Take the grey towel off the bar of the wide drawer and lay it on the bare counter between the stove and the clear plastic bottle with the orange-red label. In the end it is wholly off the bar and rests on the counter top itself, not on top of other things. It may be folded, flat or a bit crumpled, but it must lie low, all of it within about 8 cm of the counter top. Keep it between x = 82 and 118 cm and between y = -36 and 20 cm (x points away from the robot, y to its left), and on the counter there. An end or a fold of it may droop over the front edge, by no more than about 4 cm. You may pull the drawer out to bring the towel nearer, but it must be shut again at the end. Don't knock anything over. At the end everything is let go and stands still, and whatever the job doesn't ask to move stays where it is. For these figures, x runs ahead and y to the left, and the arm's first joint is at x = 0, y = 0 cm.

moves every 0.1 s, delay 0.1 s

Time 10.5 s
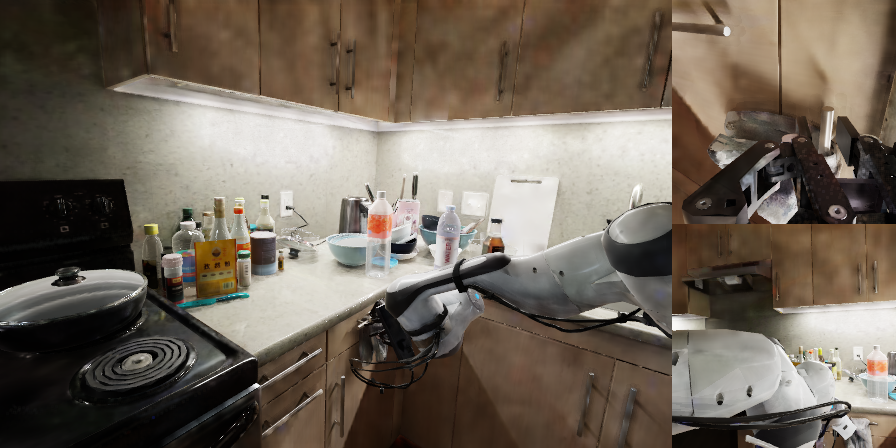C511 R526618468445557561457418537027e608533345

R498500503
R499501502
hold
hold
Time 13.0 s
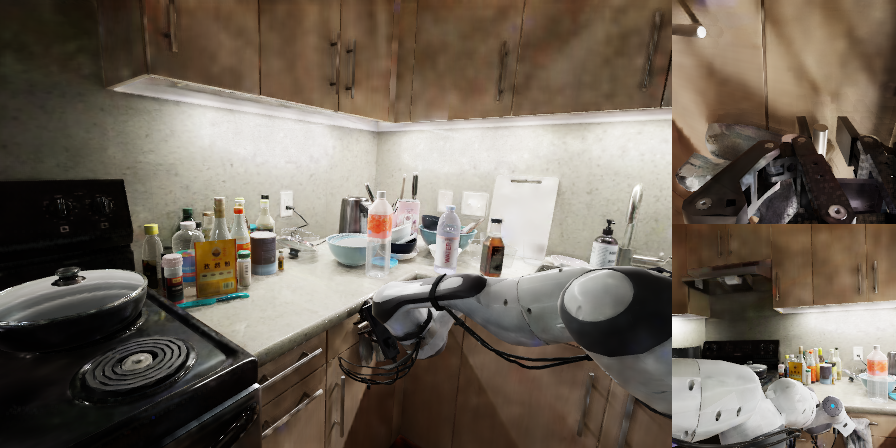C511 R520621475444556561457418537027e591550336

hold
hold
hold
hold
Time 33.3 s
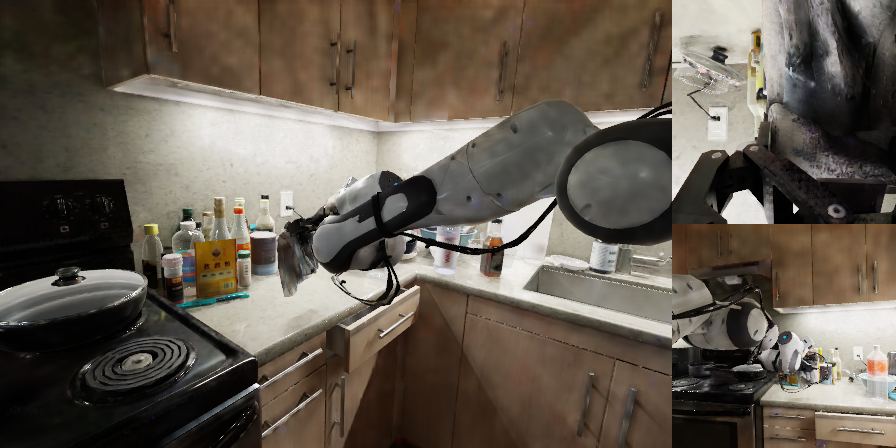C511 R478546462447541574419500442079e574503328

R488503507
R491503506
R492502506
R492502505
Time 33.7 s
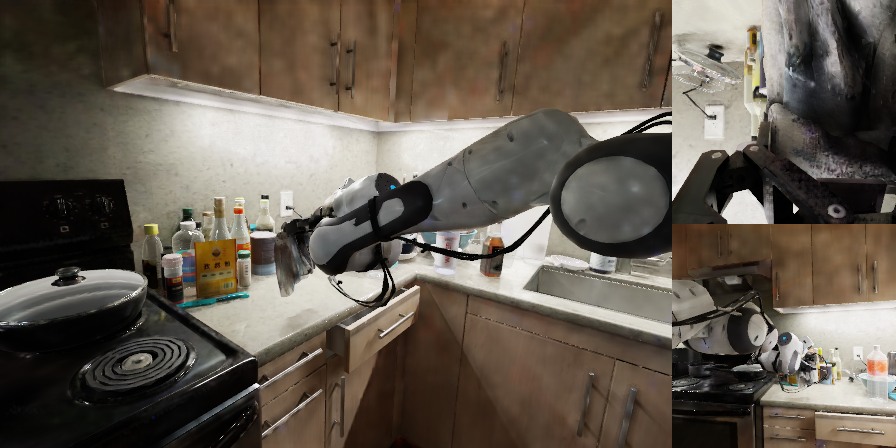C511 R477547463447540574419500442079e573506329

R493502505
R493499505
R494492505
R494485505503499502490
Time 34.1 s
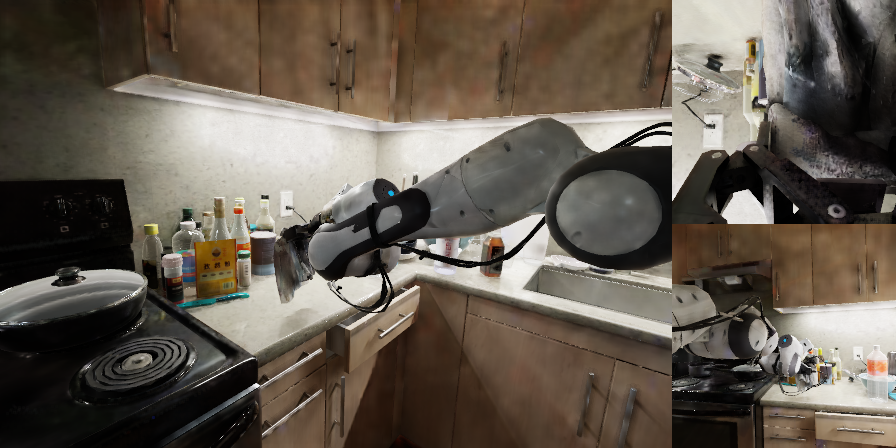C511 R476552463447542573419500441079e573509329

R496481504503500502490
R498483503
R500490501
R501497500
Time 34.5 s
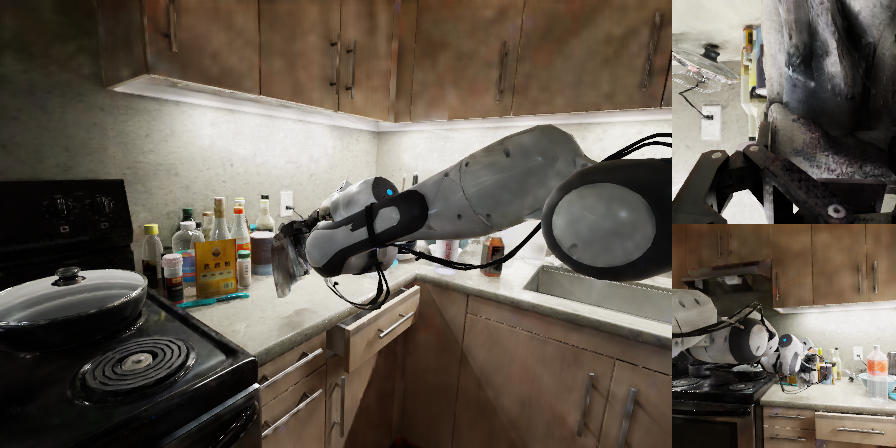C511 R474547464446539574419499441079e573511329

R502502499
R502503499
R502503499
R502503499
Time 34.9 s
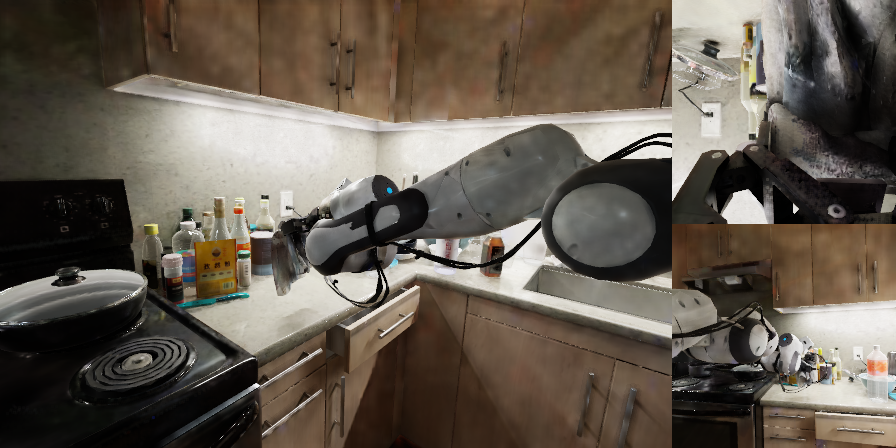C511 R475547464446539574419499441079e573511329

R501502499
R501501498
R500501498
hold
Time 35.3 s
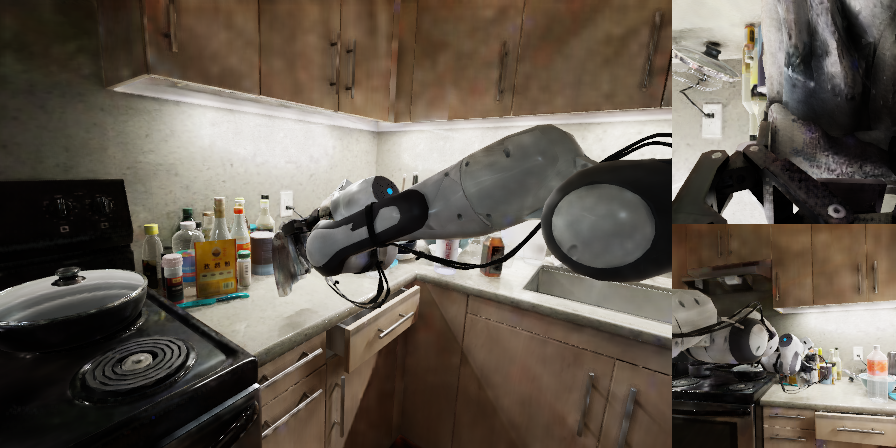C511 R475548464446539574419500441079e573511329

hold
R500498499
R501497500
R501497500
R497512498496499498490
R494527496492499495490
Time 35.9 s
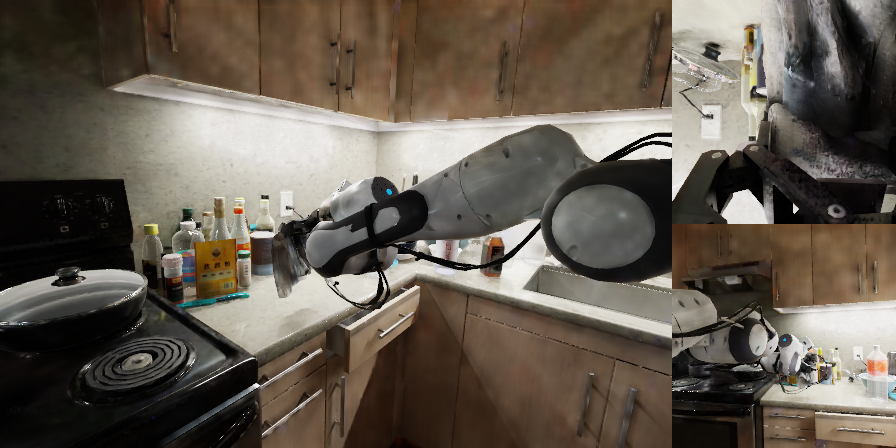C511 R475548464446540574419500441079e572511329

R492535495491499494490
R492542493490499493490
R493546492490499493490
R494538494492499494490
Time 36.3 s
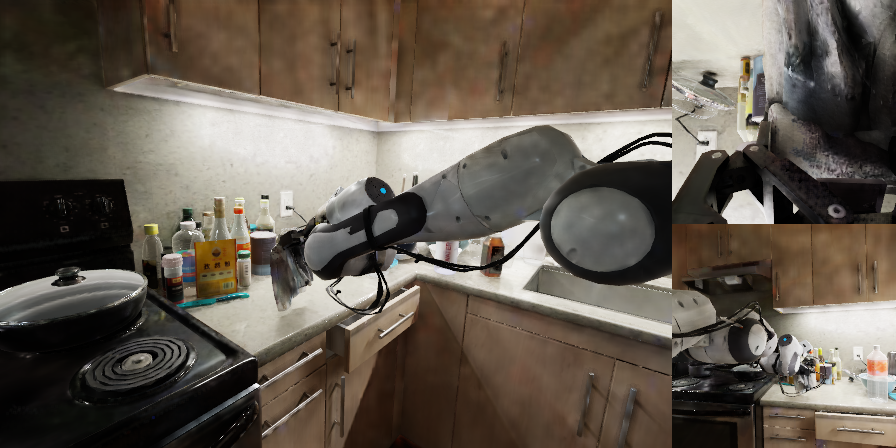C511 R474559461449552569420500440079e572512329

R496539494492499495490
R498541493492500494490
R498532495494500496490
R498536494493500495490
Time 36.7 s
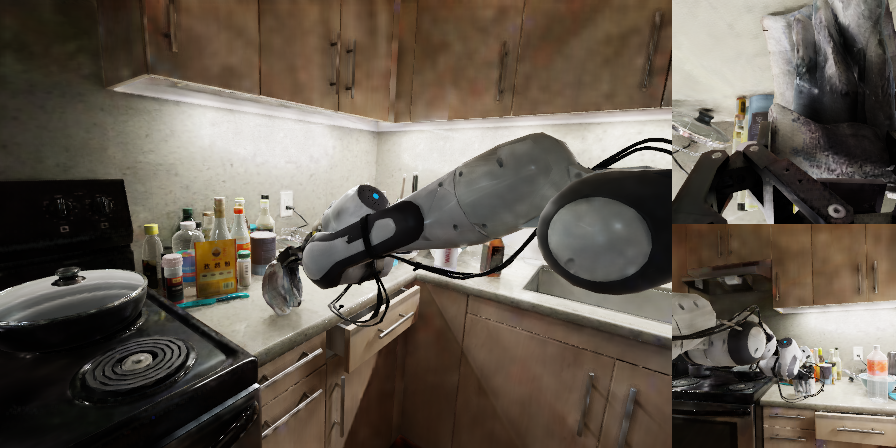C511 R474570458452560564420500440079e571513329

R498540492492499495490
R497533494494499496490
R497533494494499496490
R497534494494499496490
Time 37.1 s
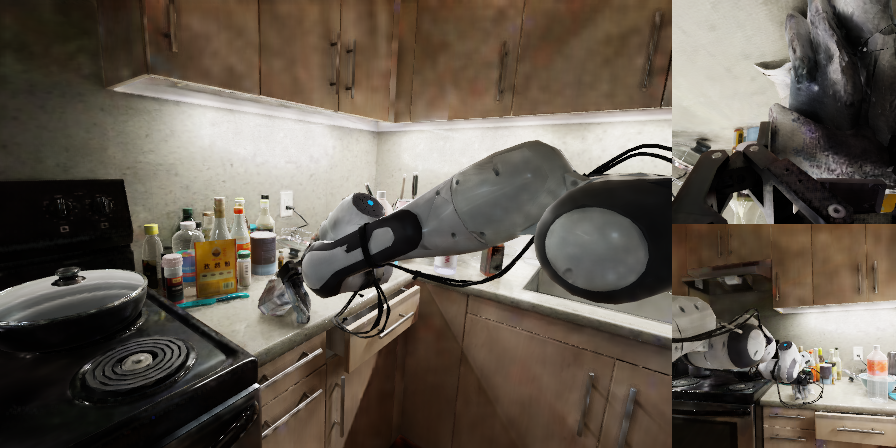C511 R475578456455567559421500439079e571515329

R496533494494500496490
R495525497496500497490
R495522498497500498490
R495519498497500498490
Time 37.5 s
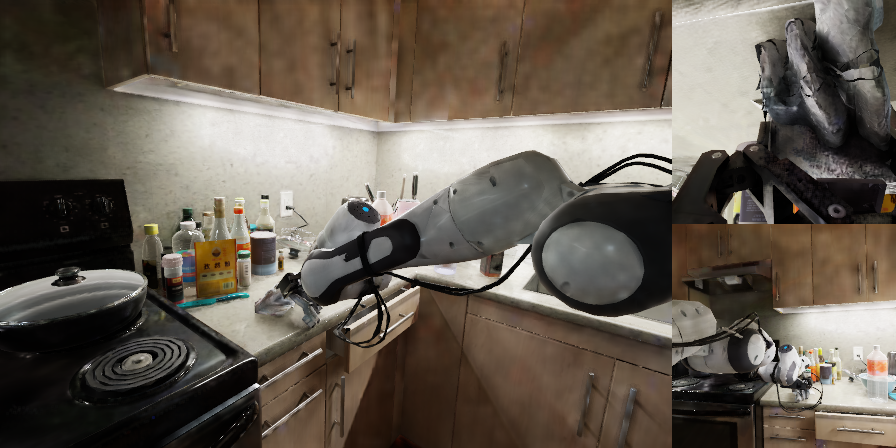C511 R476587453458572555421501439079e570518329

R495519498497500498490
R495517499497500499490
R495515499498499499490
R495515500498499499490
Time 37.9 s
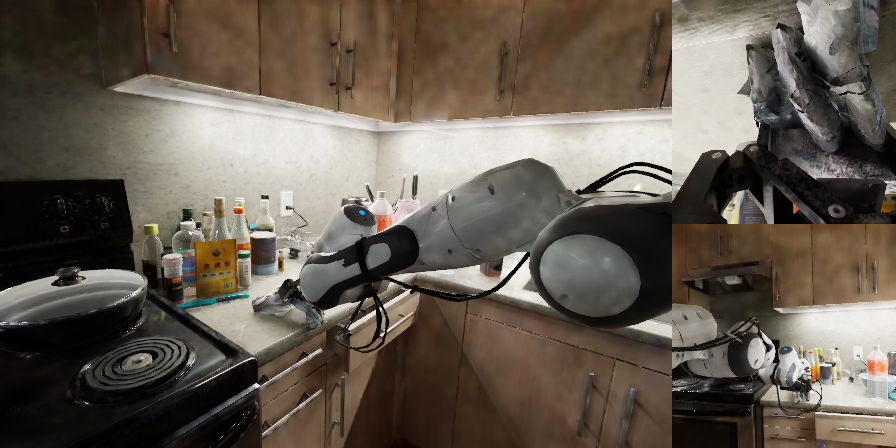C511 R476591452460575553421501439079e570520329

R495514499
R495514499498499499490
R495512500
R495509501
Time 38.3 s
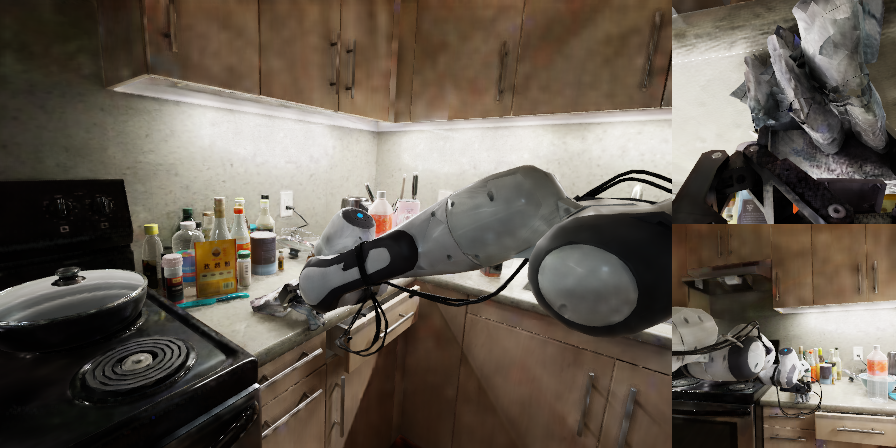C511 R476594451461577551421501439079e570522329

R495506501
R495505501
R495505501
R495502502
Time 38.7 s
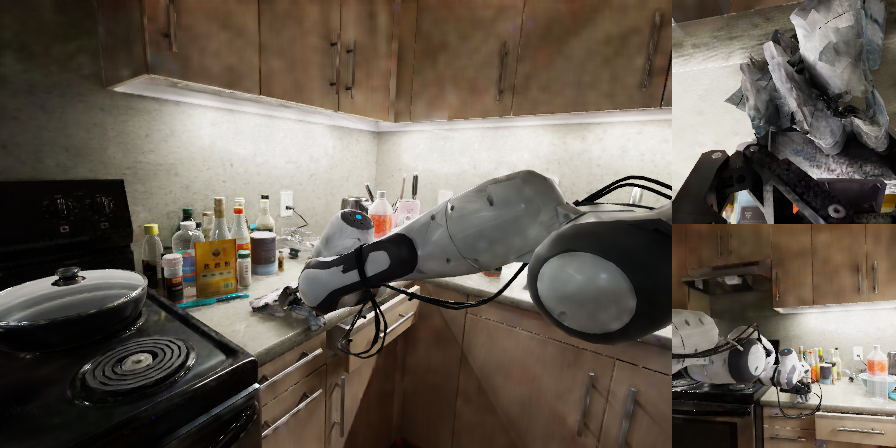C511 R476596451462578550421501438079e570524329

R494497503
R496497502
R497497502
R498497501
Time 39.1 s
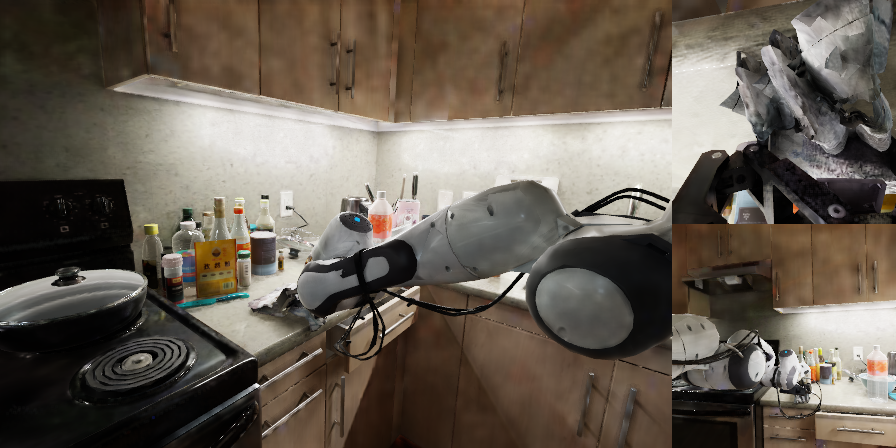C511 R475596451461577551421501438079e570527329

R499497500
R499497500
R500497500
R500497500
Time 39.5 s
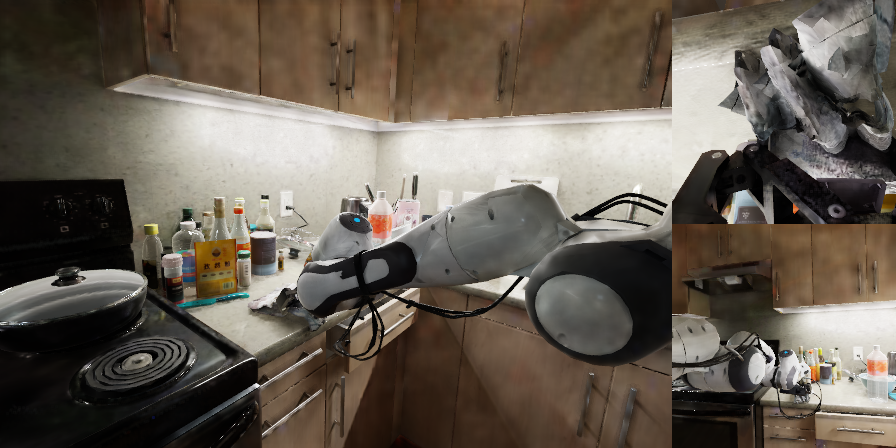C511 R475596452461577551421501438079e570528329

R500497500
R500497500
R500497500
R500498500
R500498500
R500498500
R500498500
R500498500500500500514
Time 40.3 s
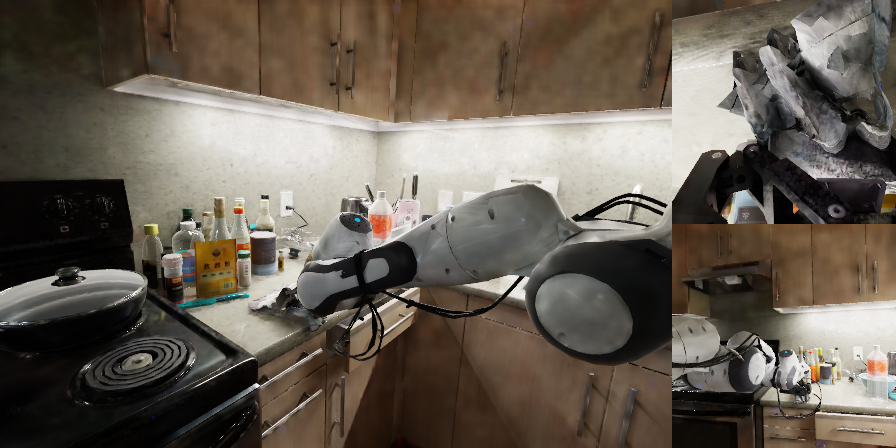C511 R475596451461577550421500438079e570528329

R500498500500500500509
R500498500500500500509
R500498500
R501498500
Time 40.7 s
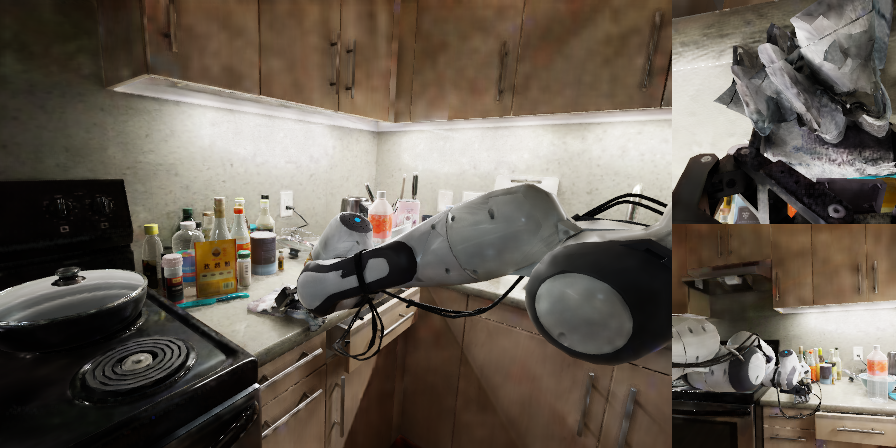C511 R474596452460577550421500438088e570528329

hold
hold
hold
hold
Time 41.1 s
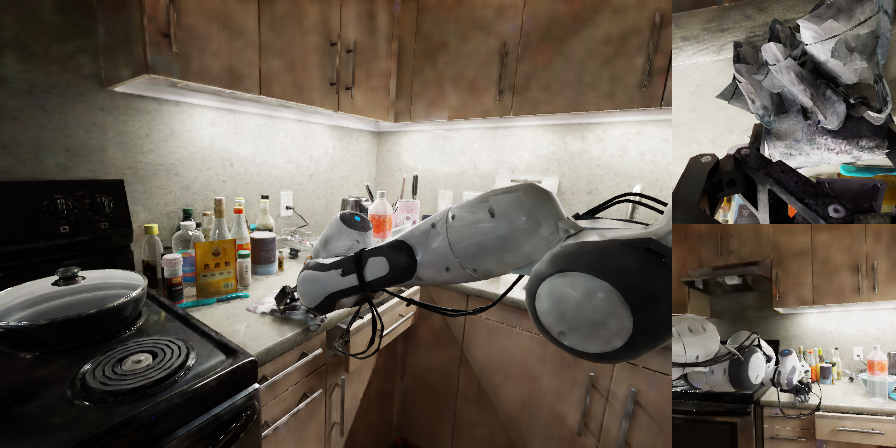C511 R474595452460577551421500438088e570528329

hold
hold
R506492494499502502500
R508488491499503503500
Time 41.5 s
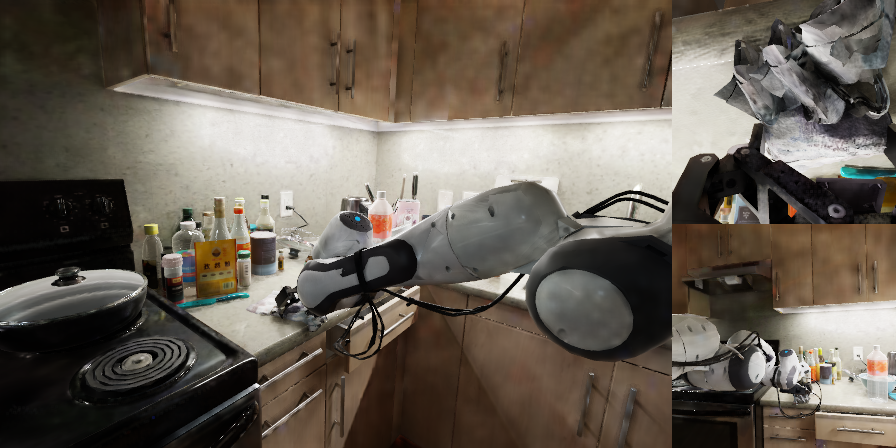C511 R475596451461577551421500438088e570524329

R516478481497505506500
R524471473495507507500
R533466466493509509500
R543473466491511510500
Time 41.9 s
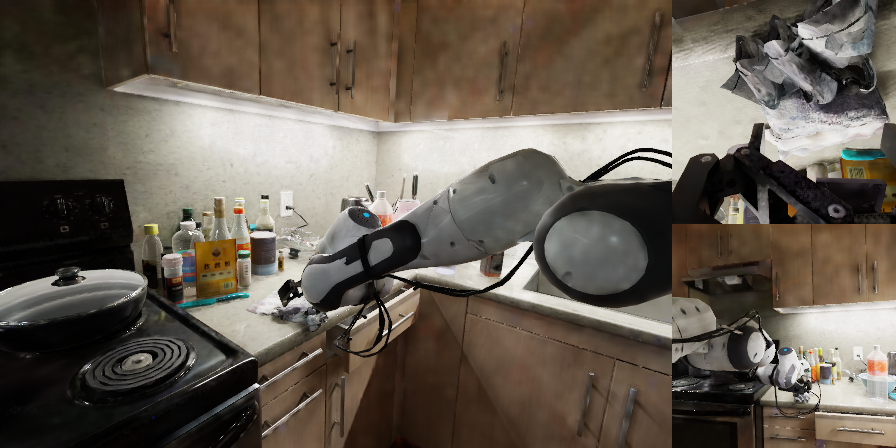C511 R477587449457573553418493443088e572510328

R553486465488512511500
R560503472488514512500
R561508481489515514500
R550507489492513511500
